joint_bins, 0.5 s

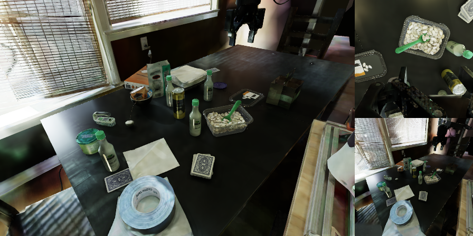R joints -8 -17 -12 -140 0 121 5, 407 -141 347, -2 7 -100, 40 91 6, 82. Camera 186 503 520, 51 -63 -59, -80 -60 -5

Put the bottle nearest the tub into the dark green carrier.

120 155 136 144 116 151 204 217
